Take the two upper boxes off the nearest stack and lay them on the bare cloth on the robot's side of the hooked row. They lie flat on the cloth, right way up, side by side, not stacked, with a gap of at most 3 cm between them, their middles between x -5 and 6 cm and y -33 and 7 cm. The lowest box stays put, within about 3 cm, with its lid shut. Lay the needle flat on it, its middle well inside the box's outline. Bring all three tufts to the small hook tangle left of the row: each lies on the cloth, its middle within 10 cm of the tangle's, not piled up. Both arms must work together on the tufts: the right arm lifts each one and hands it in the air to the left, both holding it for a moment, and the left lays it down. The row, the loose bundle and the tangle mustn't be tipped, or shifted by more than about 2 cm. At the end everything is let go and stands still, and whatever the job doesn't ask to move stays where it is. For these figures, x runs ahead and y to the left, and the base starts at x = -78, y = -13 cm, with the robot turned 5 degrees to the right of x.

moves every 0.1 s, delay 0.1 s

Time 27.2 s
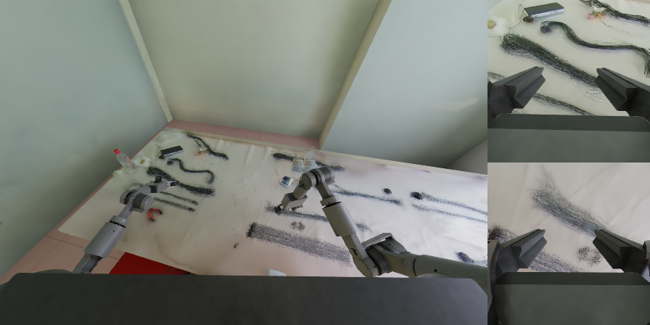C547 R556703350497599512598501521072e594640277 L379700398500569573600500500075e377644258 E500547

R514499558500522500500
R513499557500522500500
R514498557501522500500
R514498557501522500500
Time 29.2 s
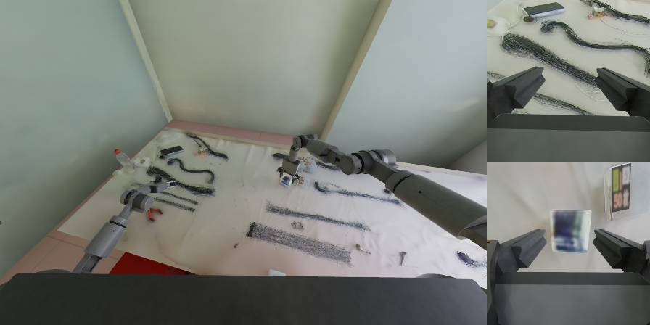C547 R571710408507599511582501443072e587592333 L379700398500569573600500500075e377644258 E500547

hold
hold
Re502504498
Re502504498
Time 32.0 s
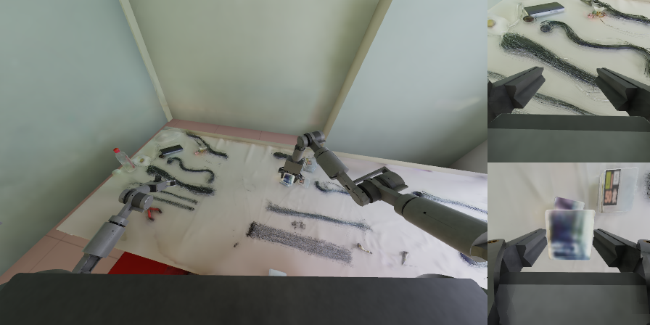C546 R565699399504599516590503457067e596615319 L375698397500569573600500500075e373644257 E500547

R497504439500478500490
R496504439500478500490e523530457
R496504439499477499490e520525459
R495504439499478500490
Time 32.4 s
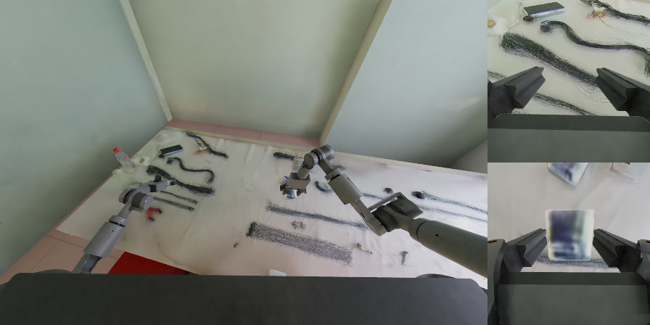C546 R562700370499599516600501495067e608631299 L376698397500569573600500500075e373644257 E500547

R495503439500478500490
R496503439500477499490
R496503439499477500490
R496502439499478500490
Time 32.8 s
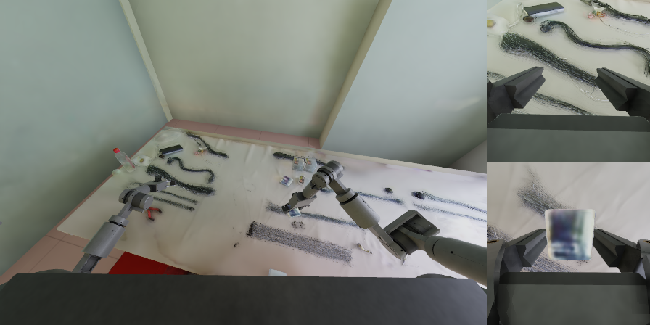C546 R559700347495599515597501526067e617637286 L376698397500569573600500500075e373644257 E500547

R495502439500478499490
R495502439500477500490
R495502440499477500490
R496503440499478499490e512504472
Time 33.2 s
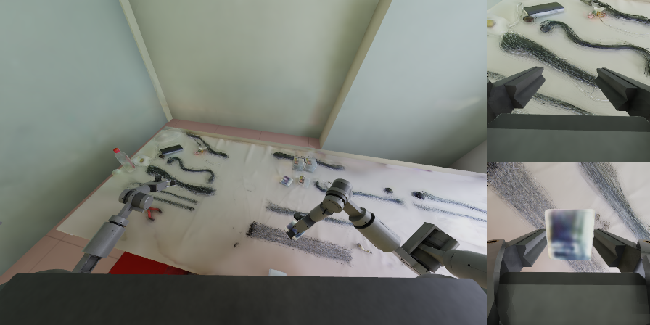C546 R557701318490599512579500561067e627639273 L376698397500569573600500500075e373644257 E500547

R495503439500478499490e511503471
R495502439500478500490
R495501439499477500490
R496503440499477499490
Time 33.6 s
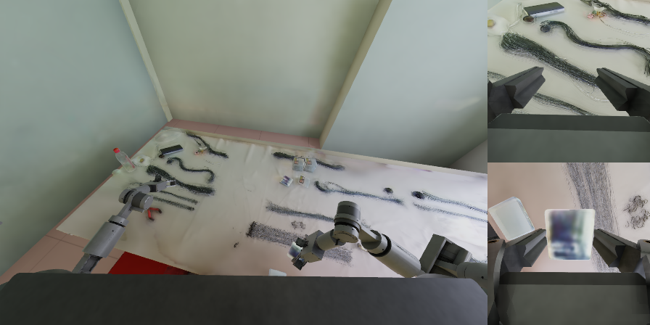C546 R555701295488599509558500582067e631640264 L376698397500569573600500500075e373644257 E500547

R495505440500477500490
R496518452500482500490e508500475
R497530463500487500490e508499475
R499529480499494500490
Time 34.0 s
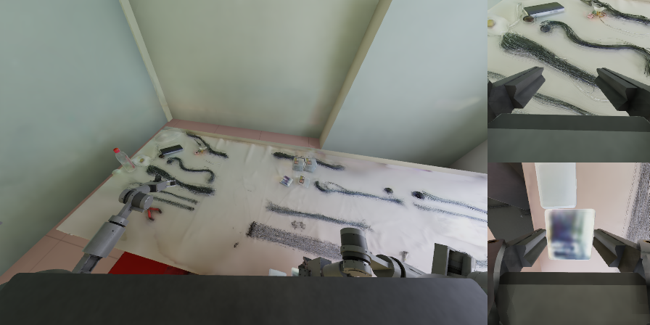C546 R552706270487599505526499597067e636640255 L376698397500569573600500500075e373644257 E500547

R500525494
R500518499
R500512498
R500506499500500500514e499501492
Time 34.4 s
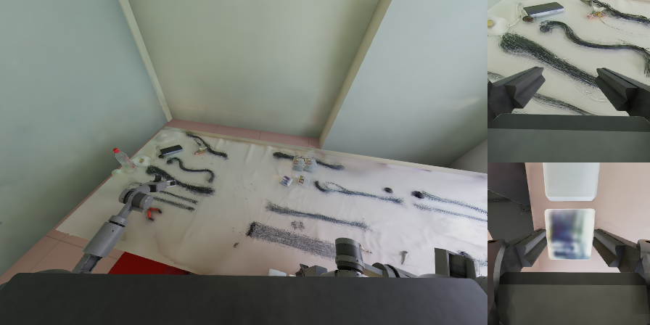C546 R552715267486599503523500597067e637639252 L375698397500569573600500500075e373644257 E500547

R500502499500500500507e499501491
R501501498500499500506
hold
hold
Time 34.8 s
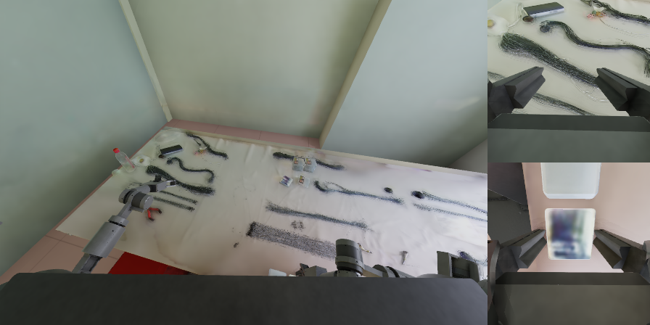C546 R552717267486599504523500597072e638639250 L375698397500569573600500500075e373644257 E500547

hold
R500492499 L507500493498501500500
R500484499 L515499486497501500500
R505471502500501499500 L526499475494501501495
R510460504 L536500465491502501500
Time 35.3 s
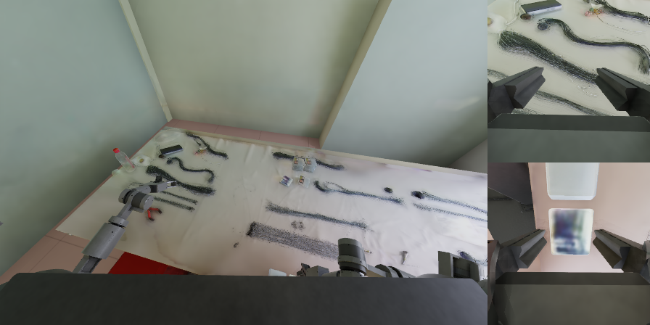C546 R553711266487599503523500597072e638638249 L380697393500571570600500499075e374643255 E500547

R527469511499504499500e520472492 L542499461491503501493e506480487
R544478517499507499500e534459476 L544497457490503501500e503474487
R553489518499507498500 L543496456490504502495
R554496518499507497500 L545495457490504501500
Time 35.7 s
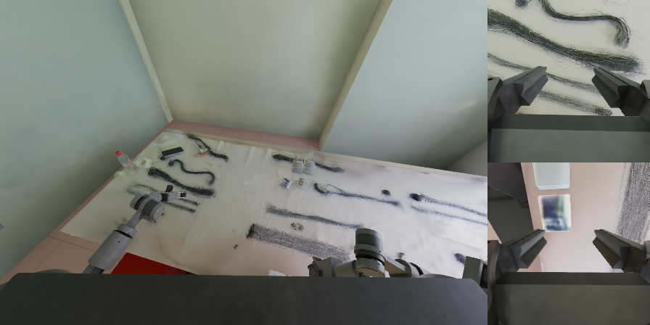C546 R575705277488599504529500596072e655633251 L406701380502581559600502495067e387643256 E500547

R554500517498508497500 L547497457489503501494e510499500
R554500519499508498500 L545497458490503501500e506499505
R554499520499508498496 L544497458490504502494
R554499519498507498500 L545497457490503501500
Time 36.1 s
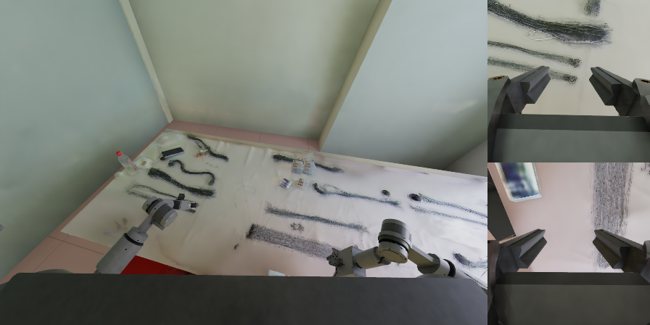C546 R598705286492600503540501592072e669623244 L426702361502589545599503490061e394643254 E500547

R554499520499507498495 L546496458490503501494e516498507
R554499520499507497500 L545496458490503501500e512498513
R554499519499507497500 L544496459490504501494
R553499520499507498500e520473497 L544496458490503501500
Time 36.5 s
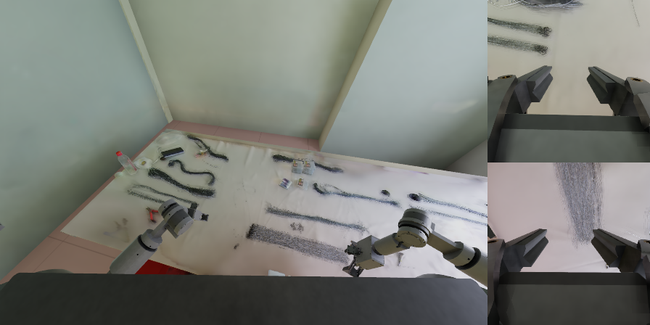C546 R621705294496600502550501587068e682610245 L445701342502595531599502485054e402642256 E500547

R553500520499507498500e517475498 L547495458490503501494e524495510
R553501519499508498500 L546495458490503501500e516496520
R546506516499506498495 L545495459490504501495
R539512514499505498495 L545496458490504501500
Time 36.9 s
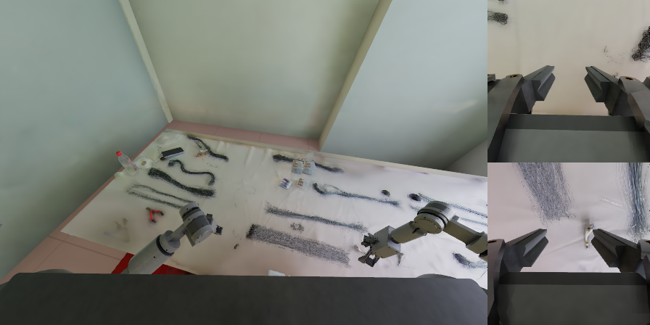C546 R644706303499600501559500581067e689600244 L465700323502599515598501481048e413640261 E500547

R522514508499503499500 L542496462491504501495e512493533
R507514503 L537496466492504501500e511492535
R501508501 L526496477494503501500
L517497486496502501500
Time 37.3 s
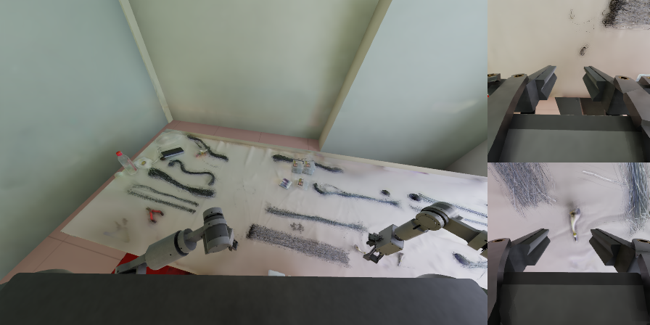C546 R652712305500600499562501578063e690599245 L482698306501600501597499476043e419638272 E500547

L509498493e502497510
L502499499
hold
hold
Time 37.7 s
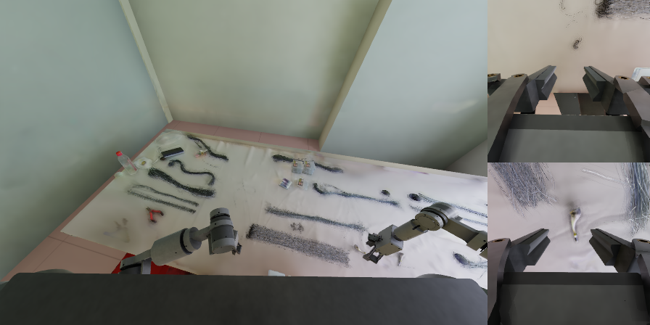C546 R652712305500600499562501578063e690600245 L485698303500600499597500475043e421636276 E500547

hold
hold
R497501508500498500478
R493504516500496500478
R494510513500497500480
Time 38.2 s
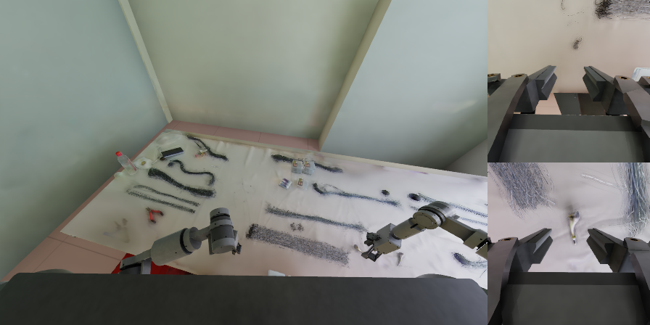C546 R651713307500600499560501580047e689601246 L485698303500600499597500475043e421636276 E500547

R496514508
R498514504
R499514501
R499507500500500500463
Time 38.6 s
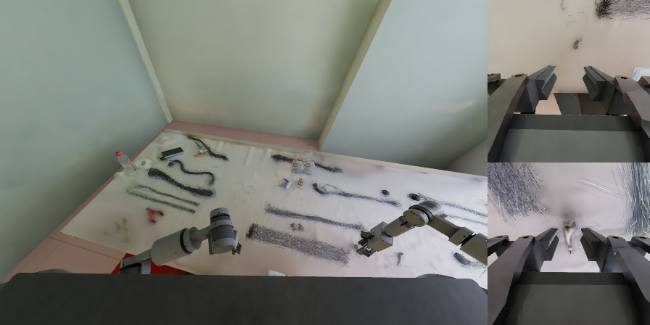C546 R650718310500600499559501581036e686606249 L485698303500600499597500475043e421636276 E500547

R499501499500500500463
R500500500500500500477
R500500500500500500484
R500499500500500500484
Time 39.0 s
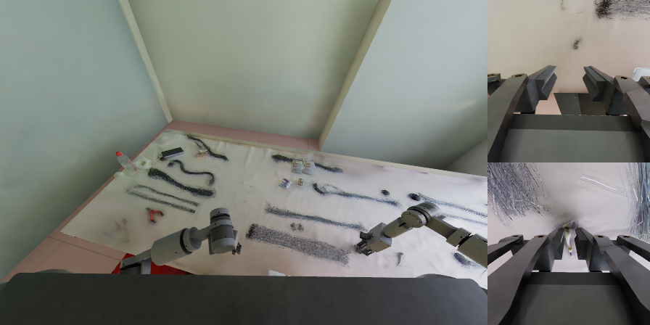C546 R650720310500600499559501581016e685607249 L485698303500600499597500475043e421636276 E500547

R500499500500500500484
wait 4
R500491500 L507498501500500497500
R500482500 L513497502499500495500
R496469501499501501490 L523494504498500492500e496496518
R492459501499503503490 L532492506498500489500e495495524
R478461503498509507490 L539491509497501487500
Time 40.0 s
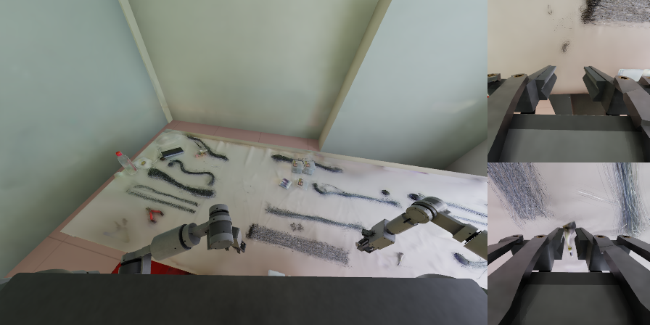C546 R648710311498600499560502580016e687604250 L493696304510599496596489476043e420636280 E500547

R465466504496514511490 L545489509496500485500
R458478505495516513490 L547488509497499484500e497494519
R456488506495516514490 L548488509497500484500e495493523
R454492506495516514490 L546488510497501485495
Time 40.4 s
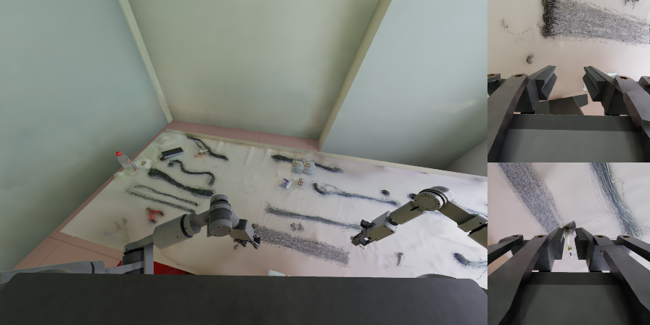C546 R633698313481598496574517565016e687604252 L513692307533594491591466477043e420634286 E500547

R455492506495517514490 L546488510496500484495
R455492506495517514490 L547488509496500484500e499494515
R455492506495517514490 L547488509496499484500e499492519
R454492506495517514490e476523490 L546488510496500484500
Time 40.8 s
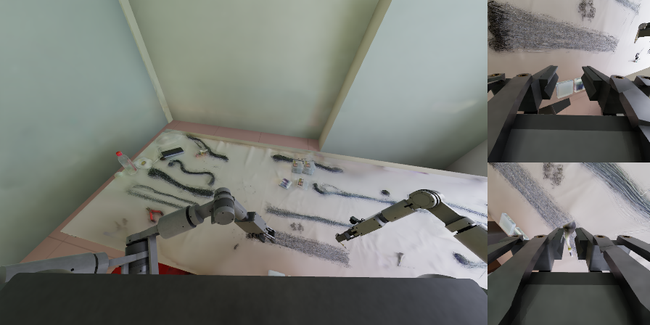C546 R616695315463593495582535545016e681611251 L531688311552584486582447479038e420632291 E500547

R455493506495517513490e474523488 L545488509496500485500
R455493506495516514490 L539490508497499487500
R455492506495516514490 L534490506498500489500e503490517
R455492506495517514490 L523493504498500493500e498489521
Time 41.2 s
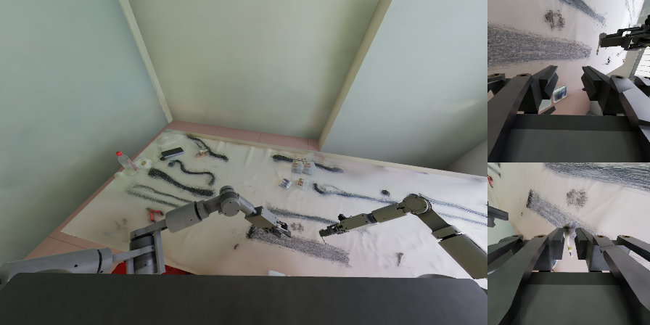C546 R594692319441581502580557518016e669622246 L552683315570569482566427482038e423630295 E500547

R455492506495517514490 L514495504499500495500
R458492505495516513490 L511502501
R461493505496514512490 L511507498e504492510
R473495503497510508490 L514510497e506489513
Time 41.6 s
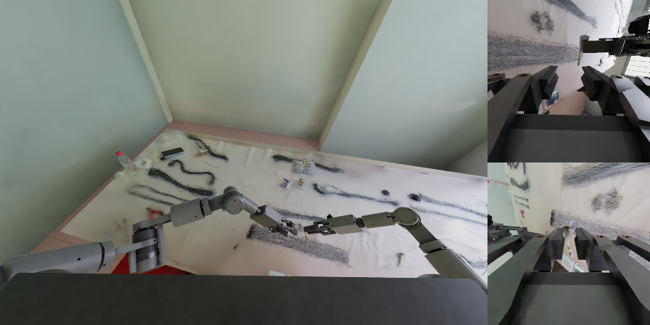C546 R578689322429570512570571496016e659628238 L557683317574564481562423484038e424627299 E500547

R483496502498507505490 L516511496
R492498501499503503490 L515512497
R498499500 L516511495
L514509496e512488508
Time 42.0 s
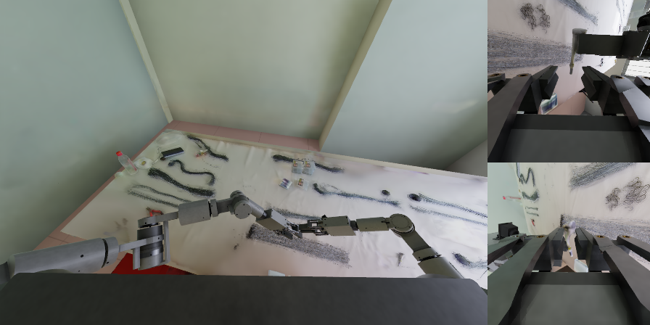C546 R570687323425563518562577486016e652631234 L564689315574564481562423484038e429624302 E500547

L512507497e509488511
L507502499500500500463
L501499500500500500463
L500499500500500500476
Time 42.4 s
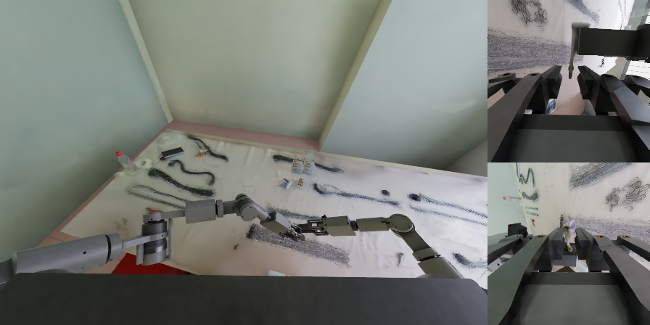C546 R570687323425563518562577486016e652631234 L568691314574564481562423484015e433620304 E500547

L500500500500500500495
hold
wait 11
R499500499500500500525
R500499500500500499525
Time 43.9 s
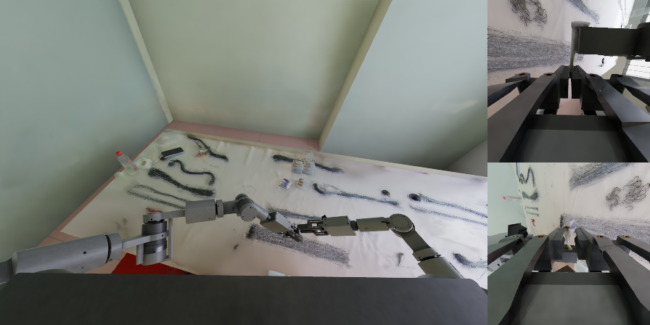C546 R570687323425563518562577486016e652631234 L568691313574564481562423484004e433620304 E500547

R500499500500500500522
R500500500500500500505 Le497493511
R507493498 Le497491514
R514487496 L500499502
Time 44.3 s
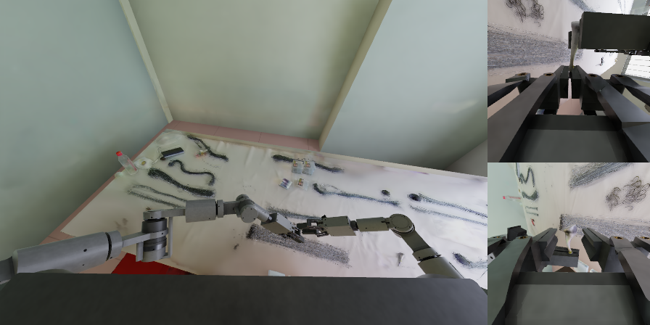C546 R570687323425563518562577486039e653630233 L569691312575564480561423484004e432619306 E500547

R529484493499501498500 L491502497501500503497
R541481491499502497500 L482503495501500506497
R552494489497503493500 L466508491503500511497e480494520
R557506487495505490500 L454510487504500516497e477493522
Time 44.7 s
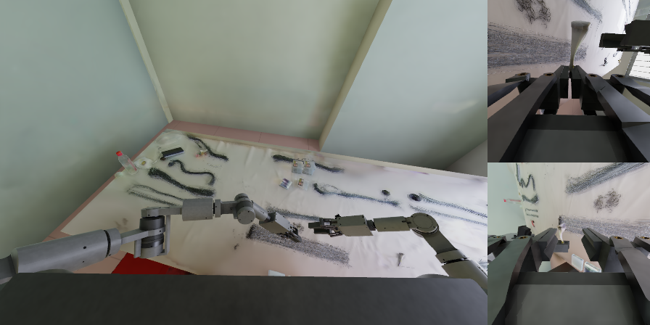C546 R584681320428566519564575484039e661624230 L563691311570569482567427484004e429619308 E500547

R559511487495505489506 L445513486505502518497
R559513487494505488506 L442514483505502519497
R558513487494506488508 L440515481505501520497
R558512487495506488505e513481489 L439515480504501521497
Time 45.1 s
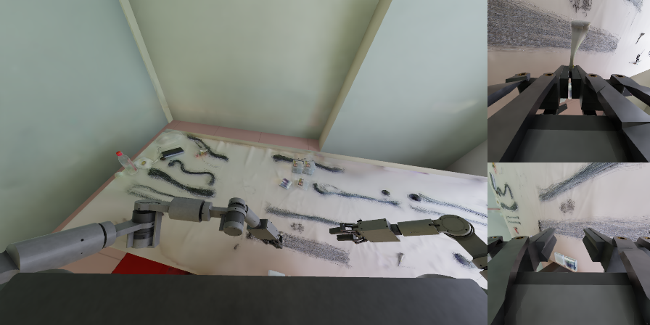C546 R606684316439577519573564474043e670615225 L544695307552584487582446480004e422618313 E500547

R558513487494506488506 L439515479504502521497
R558513487494506488500 L440514479504502520497
R558512488495505488506 L439518479503501520497
R559512487495505489500 L439522479503501520497
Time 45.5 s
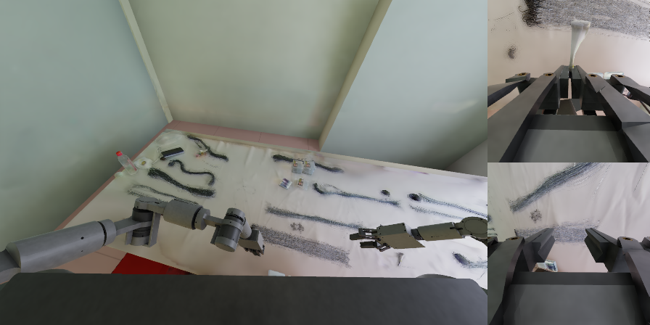C546 R630690310456588516580547462049e676606221 L519699301525597494594474477004e422617315 E500547

R559512487494506489506 L452533483503501516497
R558512487494506488500 L466542486502501512497
R558512488495505488506 L479538490500501506497
R558512488495505488500e505494502 L490531493
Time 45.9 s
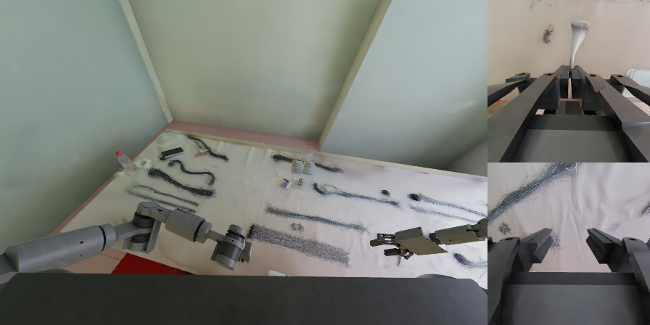C546 R655696304473595512583529452054e681600220 L499711297502600500597498476004e424620311 E500547

R557513488494506488505e503497504 L493523495
R557513488494506489500 L493517495
R550517490495504490505 L494511495499501502524
R543521492496504491500 L493506495499501502524
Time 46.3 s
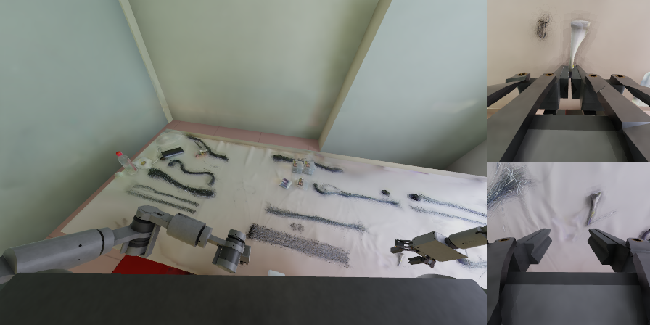C546 R684703297492600503581508442058e683597222 L498720297502600500597498476005e424622308 E500547

R524519495498503495500 L494504496499501501519
R508516499 L493505496
R502509500 L493497496
R500502500 L494489496e501489514
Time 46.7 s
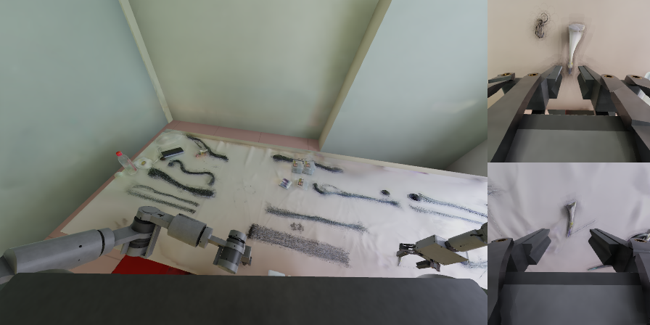C546 R693710295499600500579501439060e683599225 L499720295501600499597498475025e424621308 E500547

L497476499e502487516
L497466501
L499465502
L501466503
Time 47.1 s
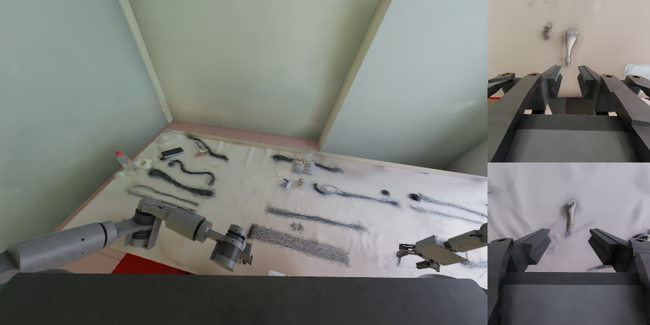C546 R693711295499600500579501439060e683600225 L499709296502600499597498475025e425618313 E500547

L500476502
L498486501
L497495499
L496501498
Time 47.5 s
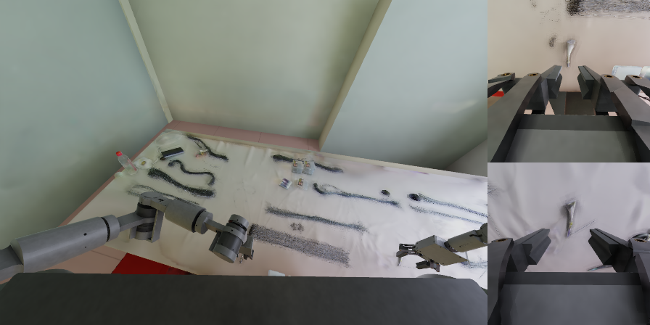C546 R693711295499600500579501439060e683600225 L500698298501600499597499475025e427614317 E500547

L495503497
L496503498
L496503498
L495503497
L497502498
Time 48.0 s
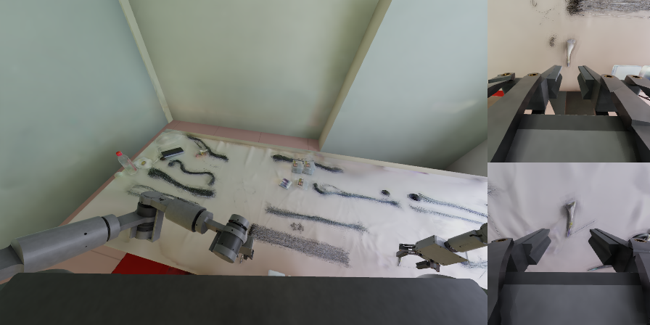C546 R693711295499600500579501439060e683600225 L500697298501600499597499475025e427613317 E500547

hold
hold
hold
hold
R504501505500503500491
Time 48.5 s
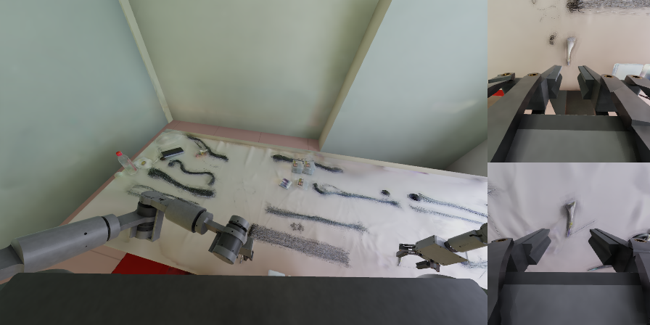C546 R693711295499600500579501439060e683600225 L500698297501600499597499475025e427613317 E500547

R509503510500507500491
R512506514500509500477
R513508516500510500484
R507511511500507500490
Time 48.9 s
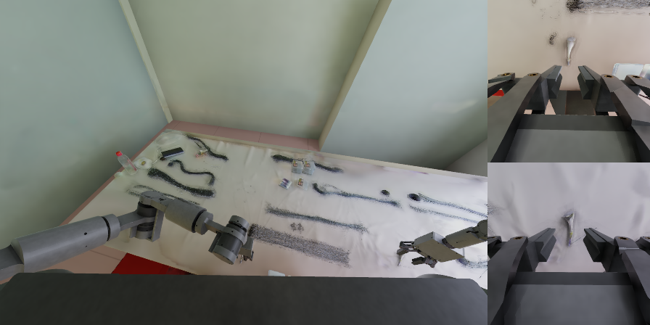C546 R696713299499600501574501432045e682603228 L500698297501600499597499475025e427613317 E500547

R502514505
R501513502
R500511501
R500506500500500500466
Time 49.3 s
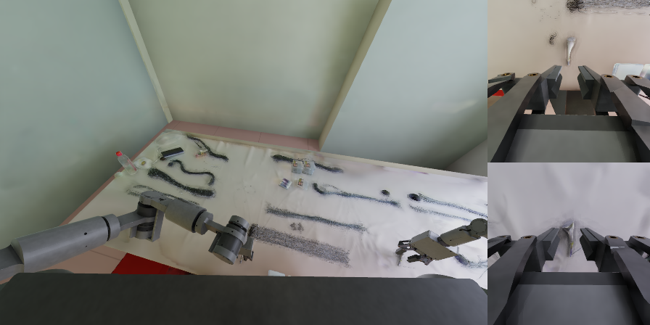C546 R699718302499600500569501428033e681606233 L500698297501600499597499475025e427613317 E500547

R500501500500500500466
R500500500500500500478
hold
hold
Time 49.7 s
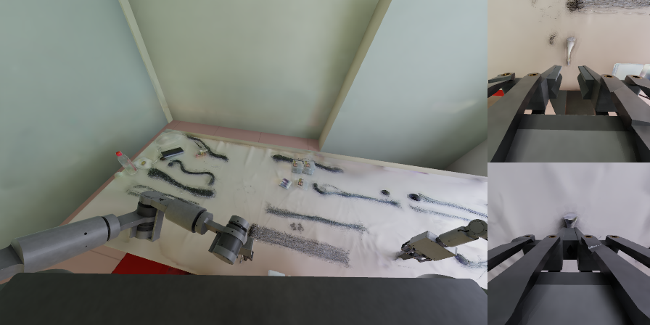C546 R699719302499600500569501428000e681607233 L500698297501600499597499475025e427613317 E500547

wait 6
R500493500500500500540
R500487500500500500540
R500481500500500500540
R500476500500500500530
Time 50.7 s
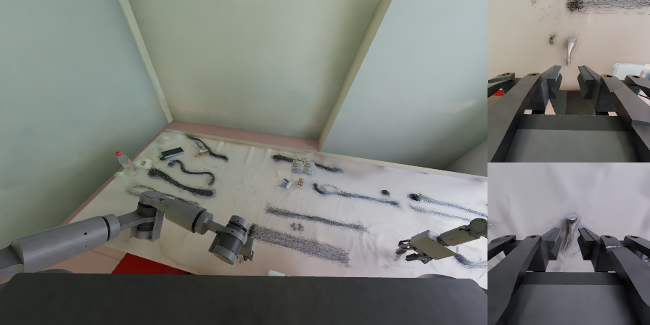C546 R698716302499600501569501428033e681606233 L500698297501600499597499475025e427613317 E500547

R501480500500500499522
R501486499500500500514
R500493499500500500506
hold
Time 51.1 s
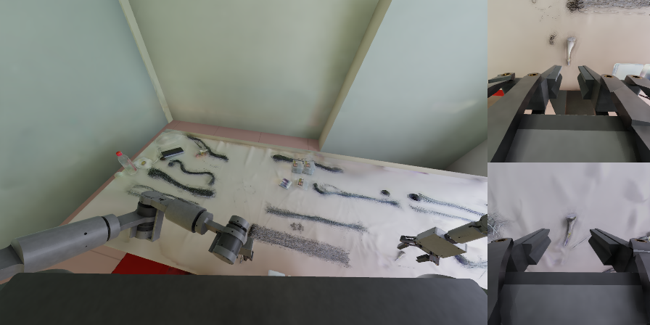C546 R698710302499600501569501428061e683602231 L500698297501600499597499475025e427613317 E500547

hold
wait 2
R501502501500504500493
R502505501500509500493
R504509502500514500479
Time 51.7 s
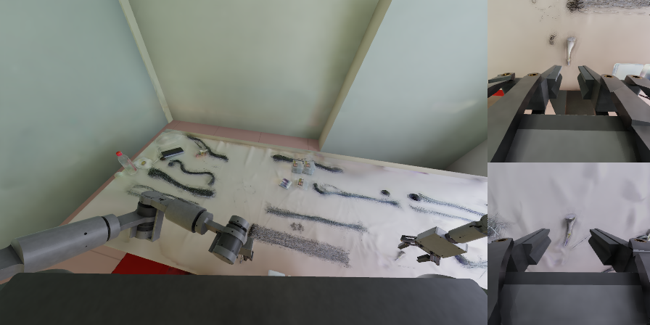C546 R699709302500600501567501426060e684602231 L500698297501600499597499475025e427613317 E500547

R505511503500517500484
R503514503500512500487
R501516502500506500500
R500515501
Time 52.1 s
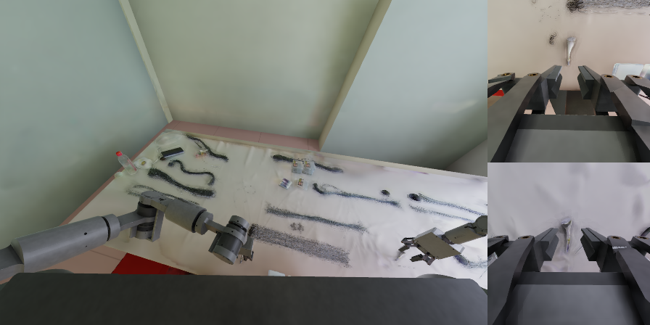C546 R701715303500600500550500413036e681607233 L500698297501600499597499475025e427613317 E500547

R500514500
R500507500501500500464
R500501501501500500464
R500500500500500500477
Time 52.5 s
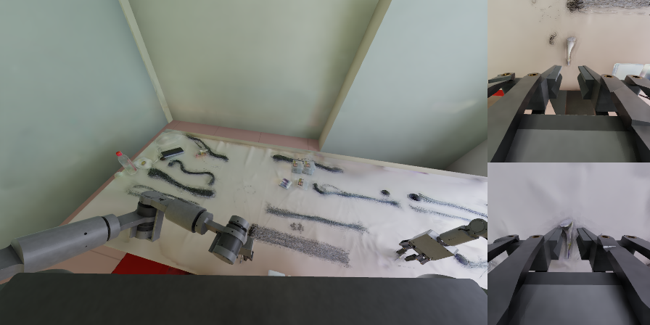C546 R701720303500600501548501412017e679609234 L500698297501600499597499475025e427613317 E500547

R500500500500500500488
R500499500500500500488
R499499500500500500488
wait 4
R500490500 L504498502500500498500
R500481500 L507497503499500497500
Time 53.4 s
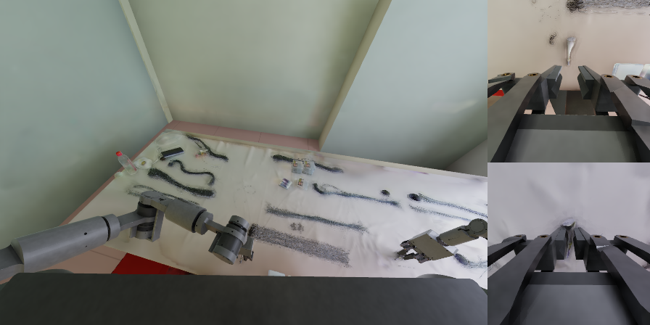C546 R701719303500600501548501413012e679609234 L500698297501600499597499475025e427613317 E500547

R495467500500499501490 L512496504499500495500
R489455502501498502490 L517495506499500493500
R471462504503495504490 L522494508498500491500
R455471505505492507490 L526492509497500489500
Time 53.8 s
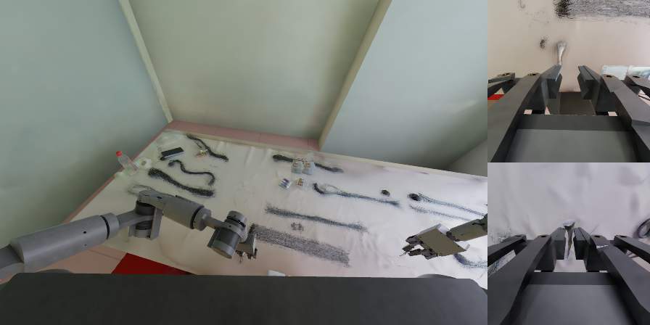C546 R696704305497600503551504414012e682604230 L506696299510599496596489475025e425613318 E500547

R446483506506491509490 L529491510497500488500e488497508
R443492507507490509490 L531491511497499487500e488497507
R441494507507490509490e483514488 L531490512497499486505
R441494507507491509490e482516491 L531491512497500486505
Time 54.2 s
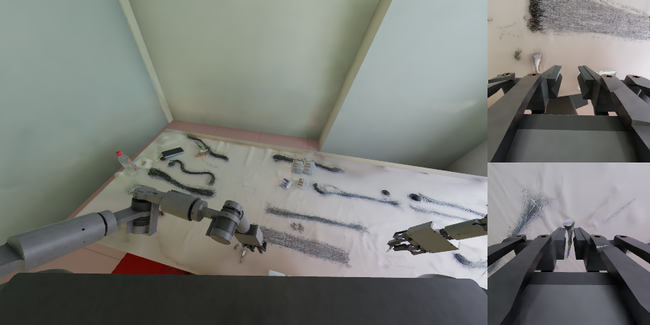C546 R673698308484598511561519423012e679604224 L520692303529595492592470476026e420613321 E500547

R440494509507491509490 L531491511497500487506
R440494509507490509490 L531491511496500487500
R441494508507490510490 L532490511496500487500
R441494508506490510490 L531490510497499487500
